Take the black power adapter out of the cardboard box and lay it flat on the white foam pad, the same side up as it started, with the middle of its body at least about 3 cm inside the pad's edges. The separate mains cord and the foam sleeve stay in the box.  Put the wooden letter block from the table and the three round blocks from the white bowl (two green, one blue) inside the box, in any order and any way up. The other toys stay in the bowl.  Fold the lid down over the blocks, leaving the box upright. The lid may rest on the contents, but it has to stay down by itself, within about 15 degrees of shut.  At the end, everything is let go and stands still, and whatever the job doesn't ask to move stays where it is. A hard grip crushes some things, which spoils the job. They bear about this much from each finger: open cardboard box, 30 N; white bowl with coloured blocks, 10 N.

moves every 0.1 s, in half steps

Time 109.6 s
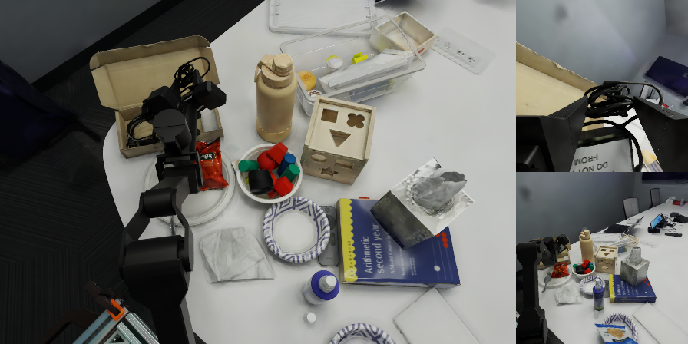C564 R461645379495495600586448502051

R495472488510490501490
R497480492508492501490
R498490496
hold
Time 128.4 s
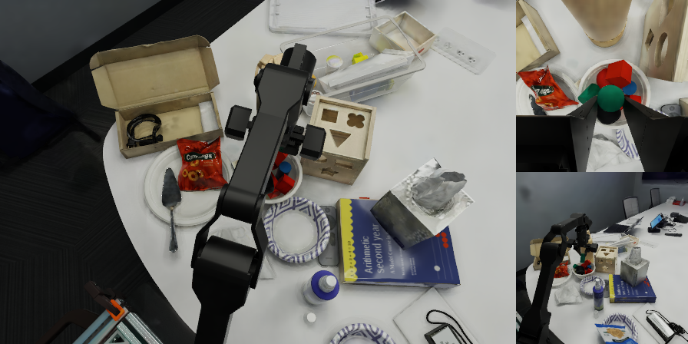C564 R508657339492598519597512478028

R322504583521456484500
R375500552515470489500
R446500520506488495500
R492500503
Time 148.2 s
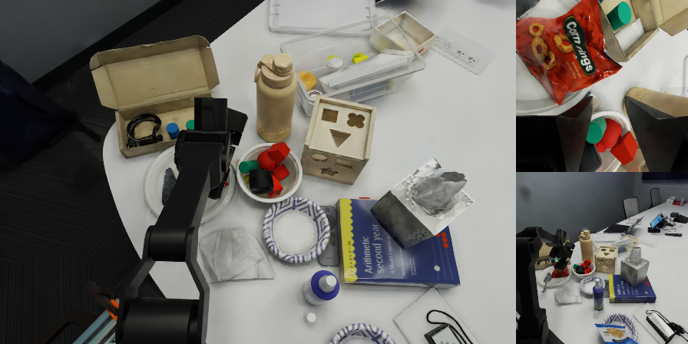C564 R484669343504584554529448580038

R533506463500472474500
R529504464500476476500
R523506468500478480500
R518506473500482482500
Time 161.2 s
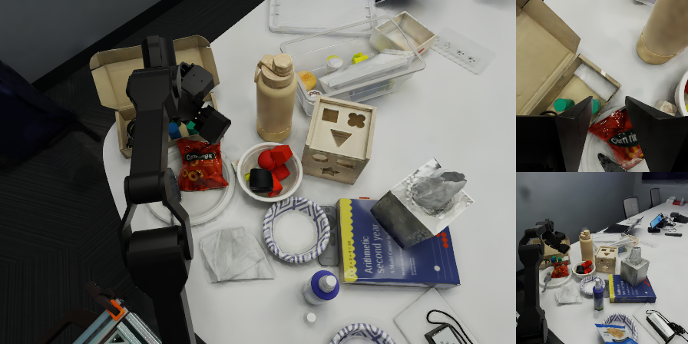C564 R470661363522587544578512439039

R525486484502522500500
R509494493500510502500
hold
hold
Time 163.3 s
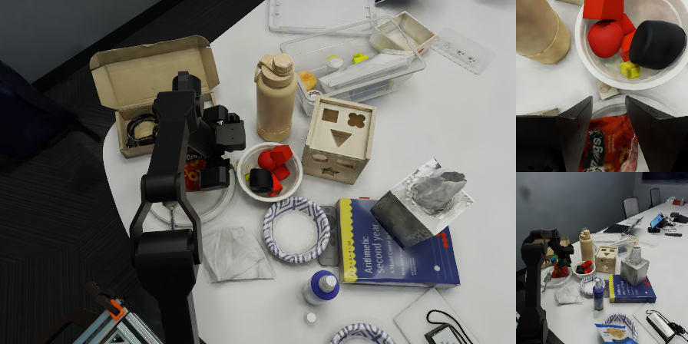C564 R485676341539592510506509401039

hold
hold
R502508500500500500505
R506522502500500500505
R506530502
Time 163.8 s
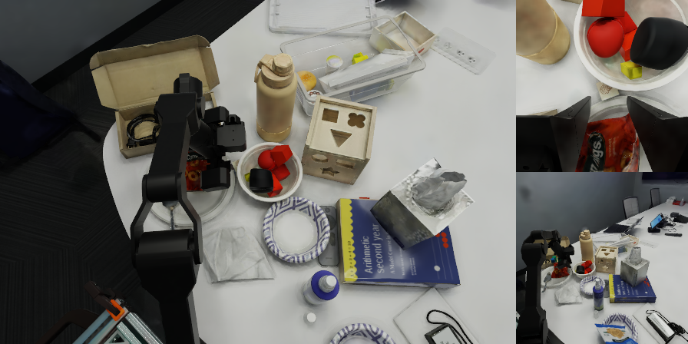C564 R486678341539592511506509401043

R506526502
R506526502
R506526502502500498500
R506524501
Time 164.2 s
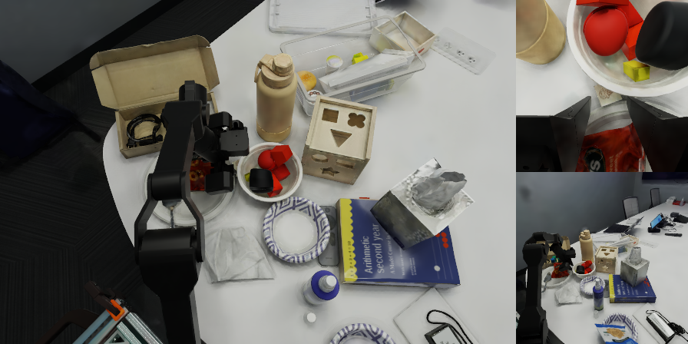C564 R487683342539591511505510401043

R506524502
R506526502
R504522502
R502512500
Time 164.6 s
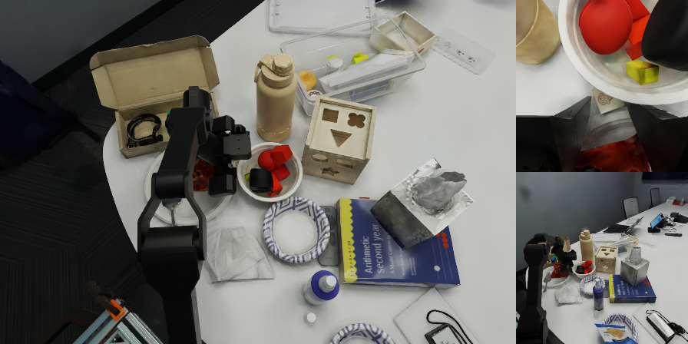C564 R488687342540591512505510401043

R502504500
R500502504502500500495
R499502508502500500495
R499500510500500500493
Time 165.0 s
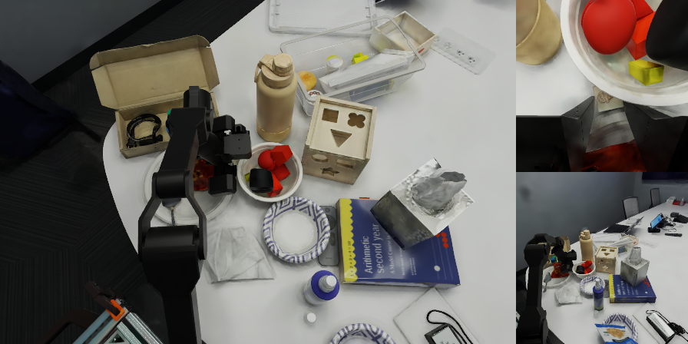C564 R488688343540591512505511401034

R499498510
R499500506500500500492
R500500502500500500492
R500502500500500500492
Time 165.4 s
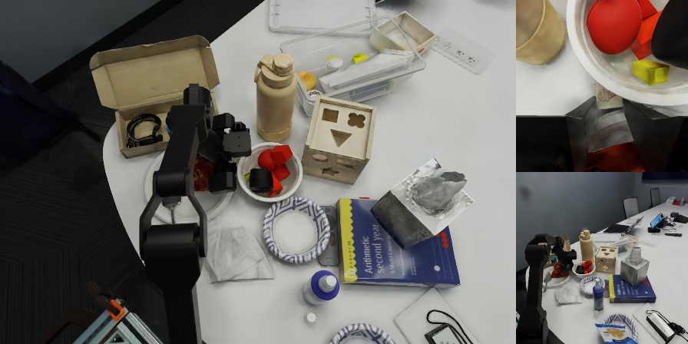C564 R488687344540591512505511401030

R500502500500500500495
R500502500500500500492
R500502500500500500495
R500502500500500500495
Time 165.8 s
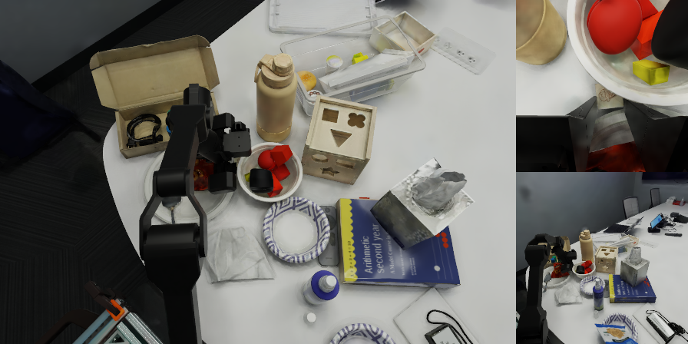C564 R488687344540591512505511401028

R497494508500500500506
R495486516
R494482522
R494480522504500500500
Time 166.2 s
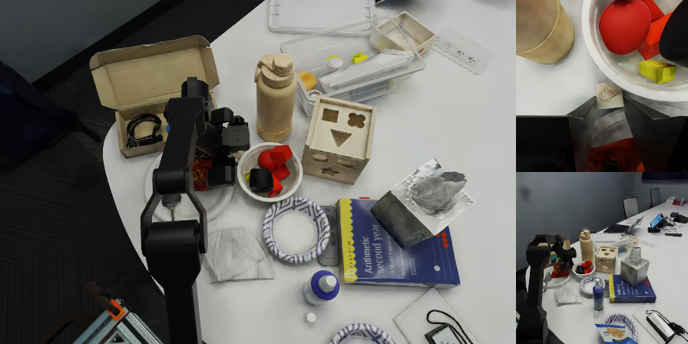C564 R487685347540591513506511401028

R494480522
R494478522
R497472516504500500500
R501470508
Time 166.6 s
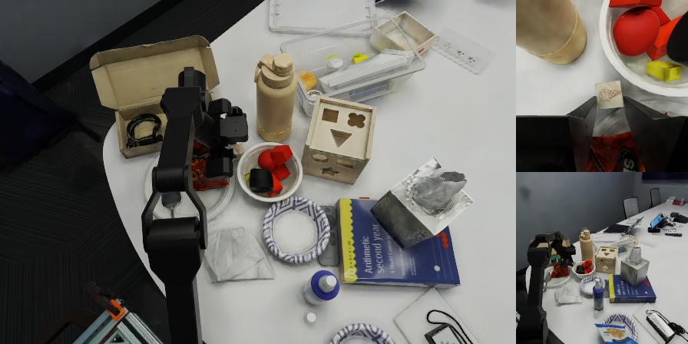C564 R486682350539591514506513401028

R502470504506500501500
R501466506
R502476504
R502474502504502498500
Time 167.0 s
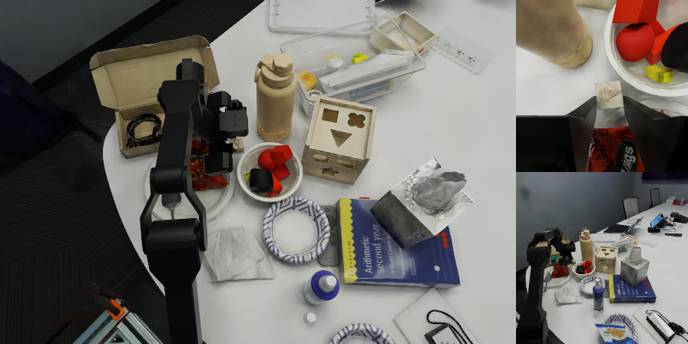C564 R487676351539590516506515401028

R500472502
R502468502504500500500
R502468504
R500482502
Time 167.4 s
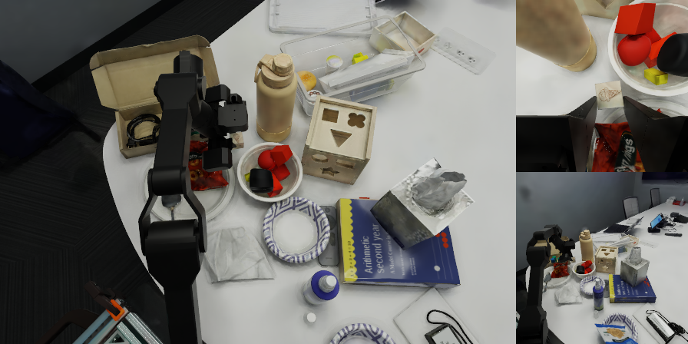C564 R487671352540590518505517402028

R500492502
hold
hold
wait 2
R498498502502498500500
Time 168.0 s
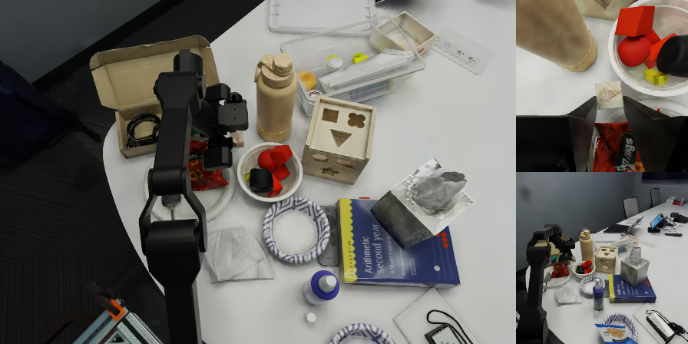C564 R487670352540590518506517402028

R495498510502490500500
R491500517502480498500
R488498525502472498500
R483496533502464496500
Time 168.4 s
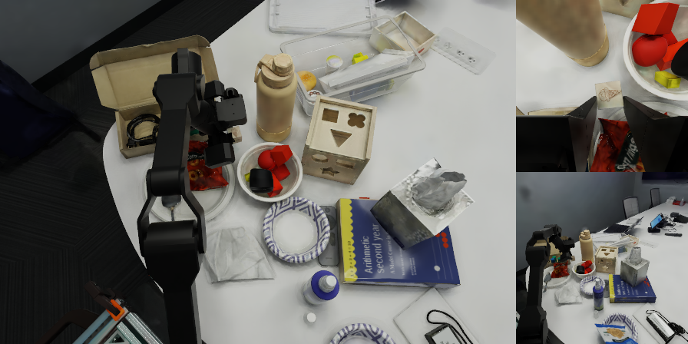C564 R485670355537590524517519403028

R483494539502458494500
R481492541503454492500
R476492542503452492500
R476490542505452490500
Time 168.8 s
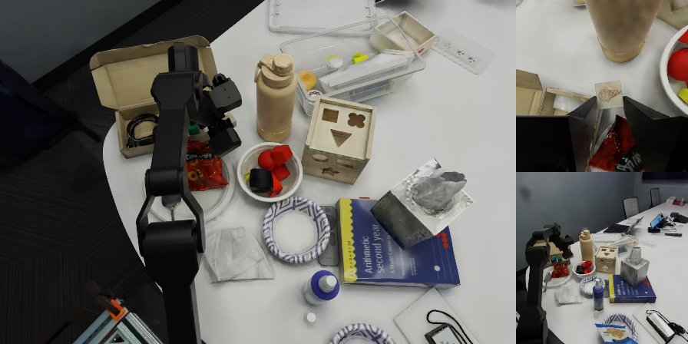C564 R481669363531588536547519414028

R476488542507452489500
R479488538505456486500
R481488533505460486500
R486488527507468489500
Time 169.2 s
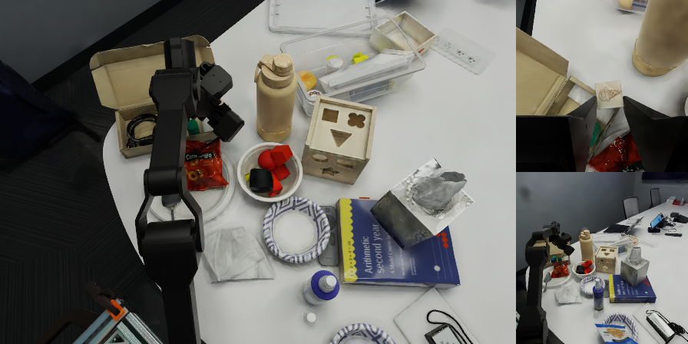C564 R477667371523584550574517435028

R488492521505476490500
R493494511502486494500
R496498506502494498500
hold
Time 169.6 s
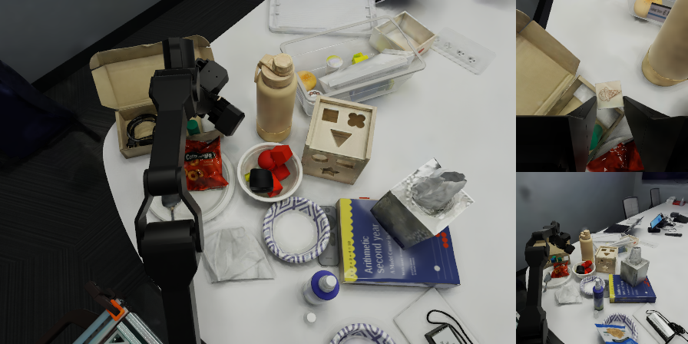C564 R476666374521582553580516443028

hold
hold
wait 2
R498502502498496500500
R486504505498482498500
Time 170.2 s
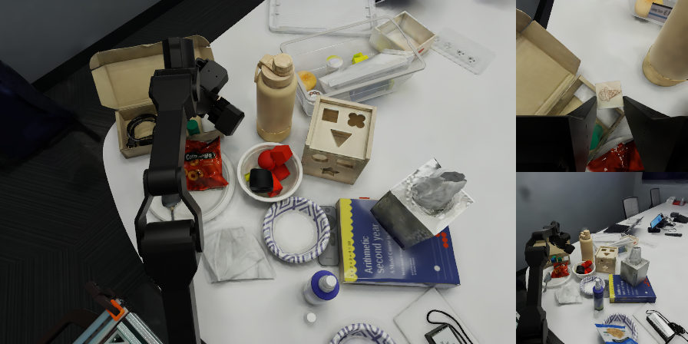C564 R475666374520582554582516445028

R469512509498464496500
R455518510497450494500
R447518512499440490500
R445516511503436488500
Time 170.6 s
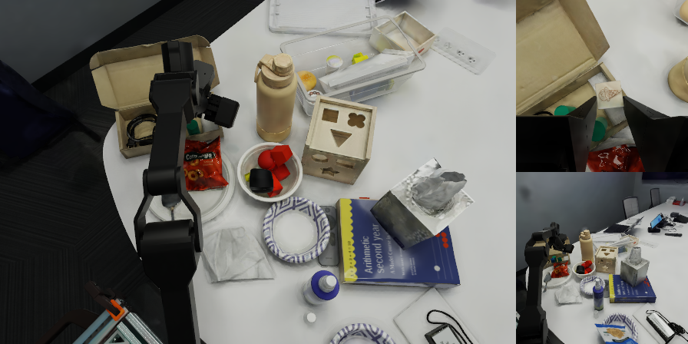C564 R466669376504582557596512476028

R447516510505436490500
R451510506507442491500
R461506505507456493500
R476508502504472494500
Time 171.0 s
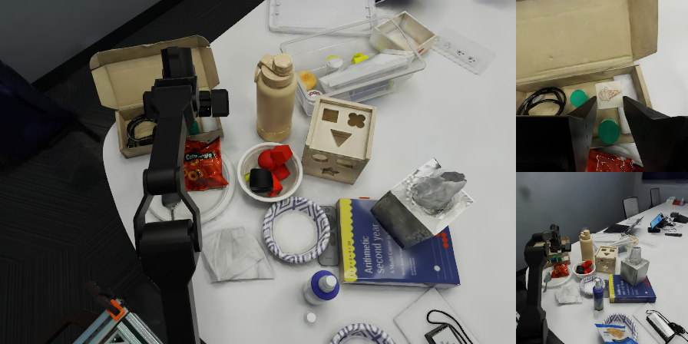C564 R458671377486580558599508513028

R488502501504488498500
R496504500
hold
hold
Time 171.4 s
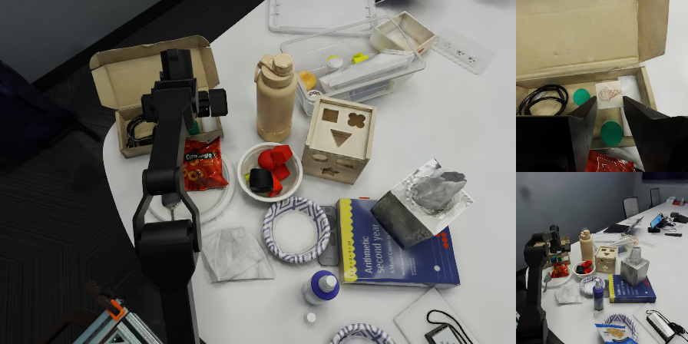C564 R457672377485579559598507516028

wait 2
R502508504498502504500
R501522510494504505500
R499528510493504507500
R497530508494502503500
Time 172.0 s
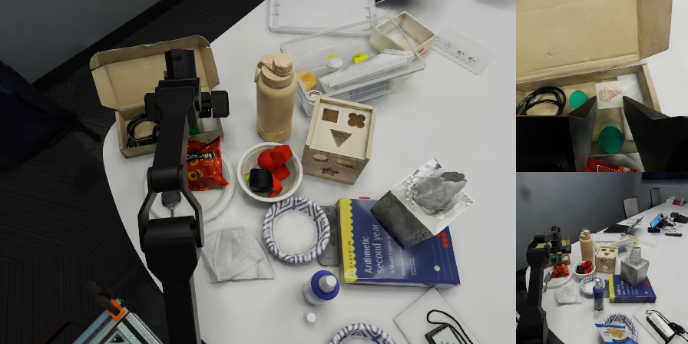C564 R457675379484581557599511513028

R498530506
R496530504
R498520502498500500500
R500520502
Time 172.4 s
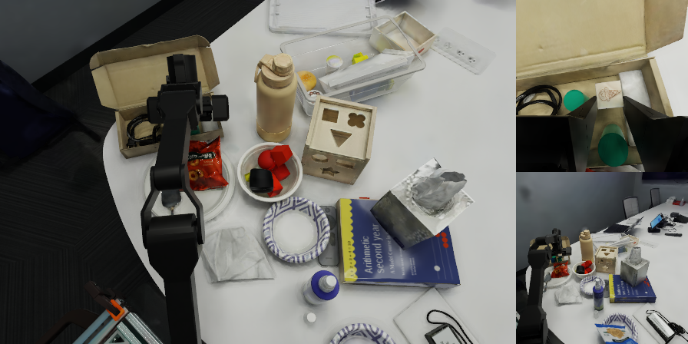C564 R457680379483582555598511513028

R500518504496500500500
R500522504
R500520504
R500514502
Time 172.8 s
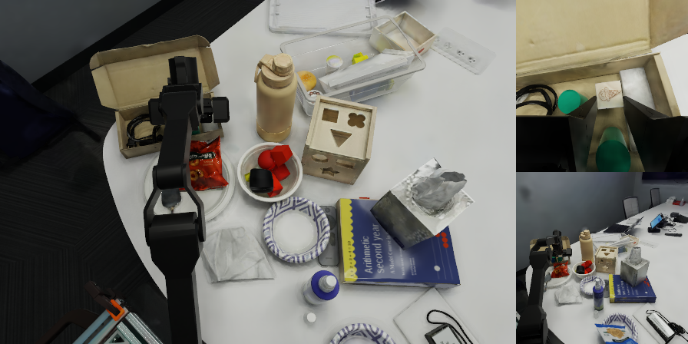C564 R457683380483582554598511513028

R498508500
hold
R500502500498500500514
R500502500498500500512
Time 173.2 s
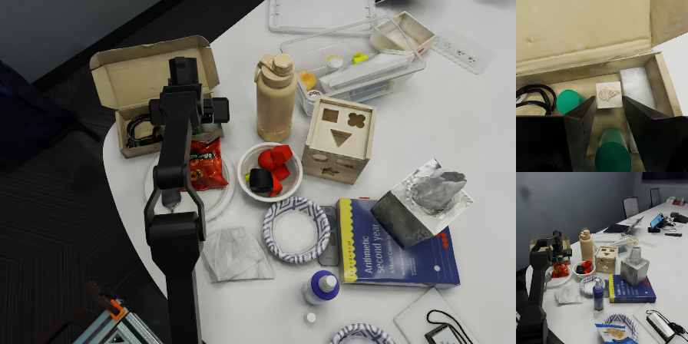C564 R457684380483583554598511513038

R500502500498500500508
hold
hold
hold
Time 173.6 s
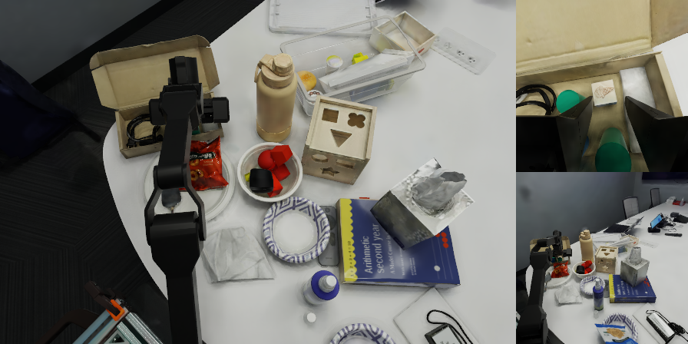C564 R457684380483583553599511513038

hold
R500490496502500500500
R501476494
R500476496504500500500
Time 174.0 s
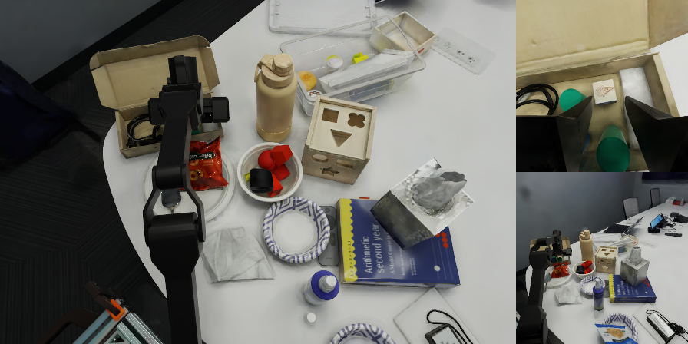C564 R457681379483582554598511513038

R502470498
R502472494504500500500
R500476496
R500486498
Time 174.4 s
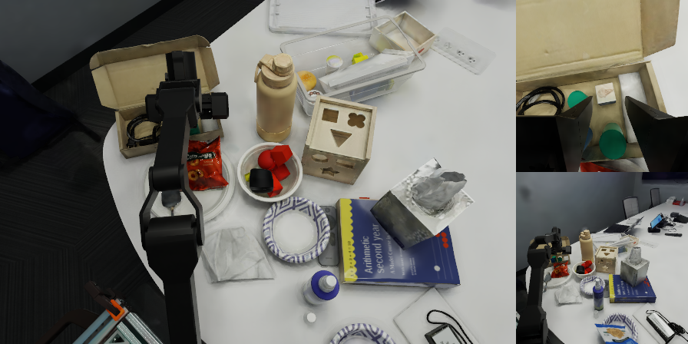C564 R457677379483581556598511513038

R500496500
hold
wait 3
R492496503504500498500
R467492515512498495500
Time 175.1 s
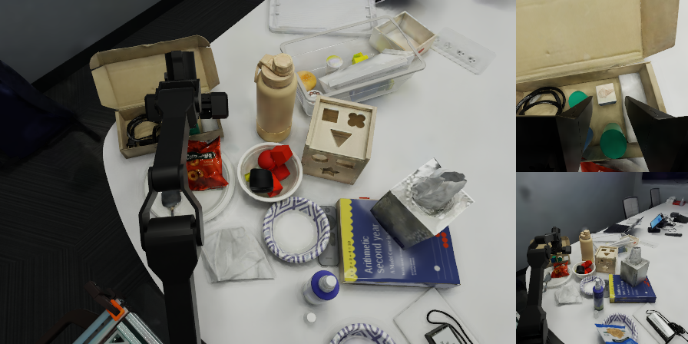C564 R457676379483581556598511513038

R431484528525494490500
R403476534535494487500
R385470530541494487500
R374460521543496492500
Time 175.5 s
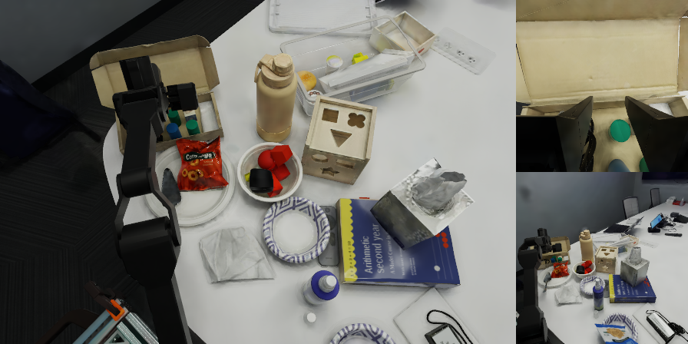C564 R439672385487568572598500518038

R377454510543498496500
R390458499538500497500
R414466493530500499500
R446476493518500502500
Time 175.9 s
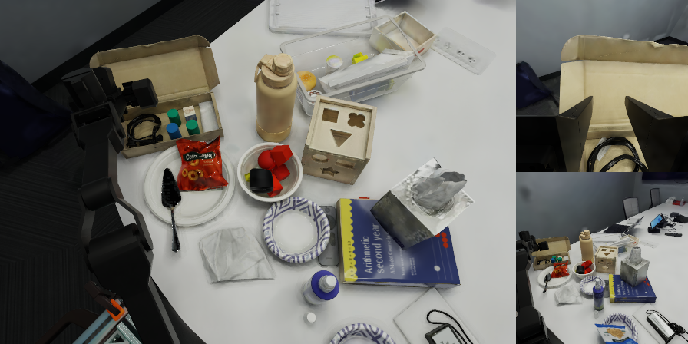C564 R415664386487545588598491519038

R480492496508500501500
hold
hold
hold
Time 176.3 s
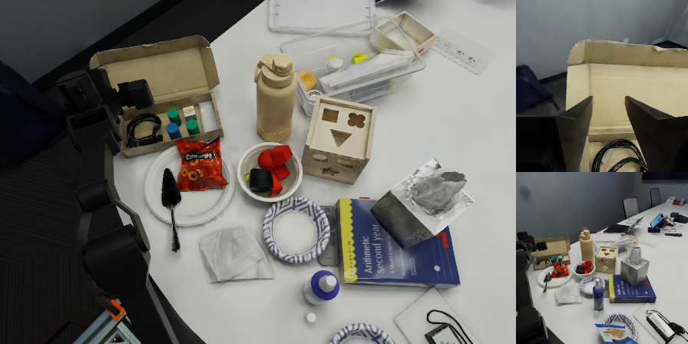C564 R414663386487544589598491519038

hold
R486504503506498501500
R449518506516494503500
R424530502526490506500
R432528496522492504500
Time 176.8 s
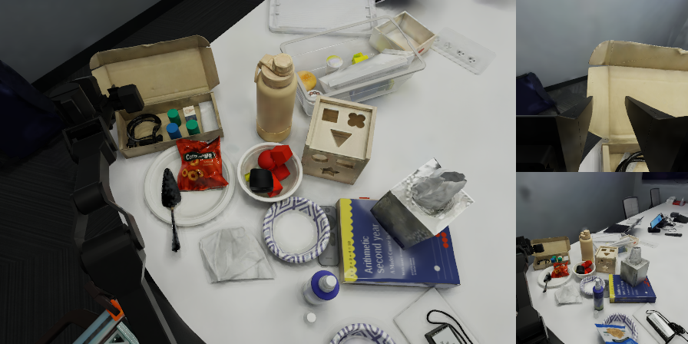C564 R404667386482532593597491522038

R470514495510498501500
R496504500
hold
hold
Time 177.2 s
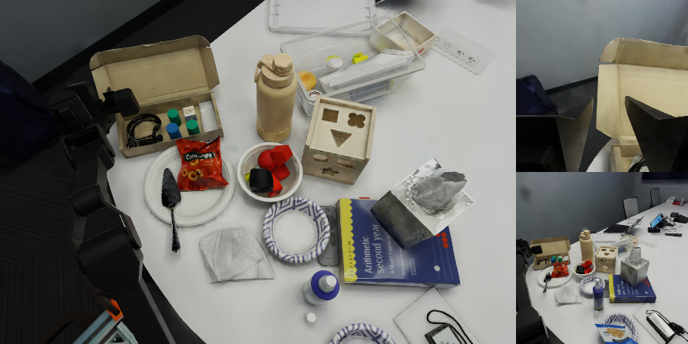C564 R403668386482530594597490522038

hold
hold
R499504512
R494506522502502498500
R496508528502504496500
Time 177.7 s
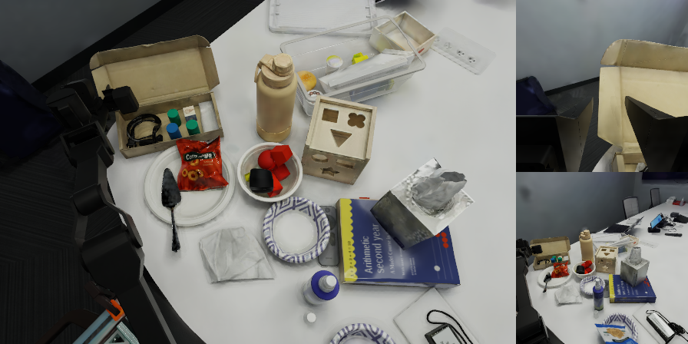C564 R402668389483529594597490521038

R496510526501506494500
R507500513498502498500
R518490500
R519490494
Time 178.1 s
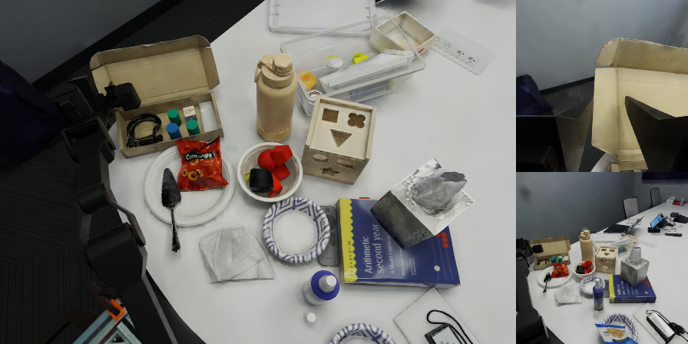C564 R403668391484530594597488520038

R515488493496498502489
R515486493494498501489
R512488495494498501484
R506492497
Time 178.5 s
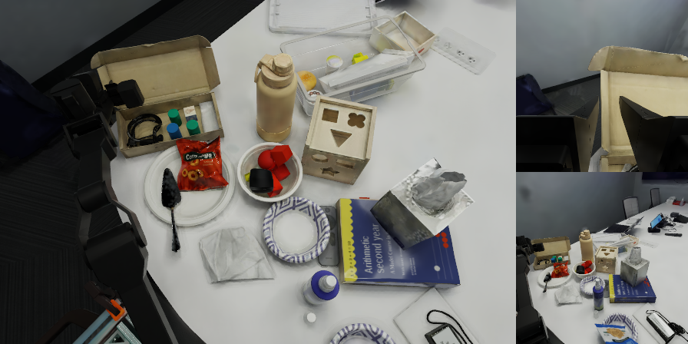C564 R406665390484533593597490521017

R500498498498500500493
R500502498498500500506
R498502498498500500487
R500500500500500500488
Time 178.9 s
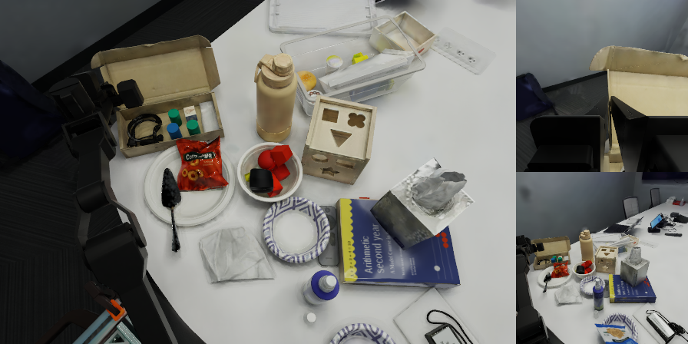C564 R406665389484534593597490521002

hold
hold
hold
hold
R503498490514500503500
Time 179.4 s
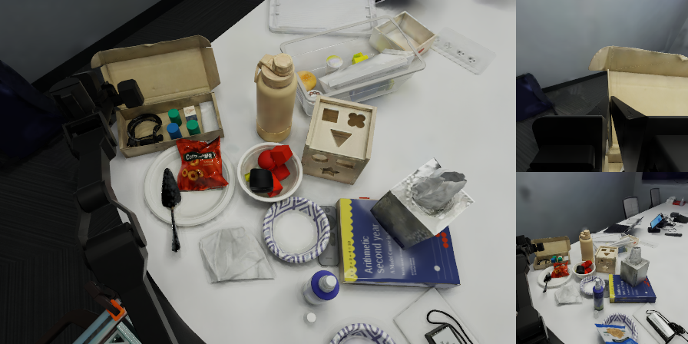C564 R406665389483532593597490521002

R506494480529500509500
R508494475537500511500
R506494474537500511500
R508496475537500509500
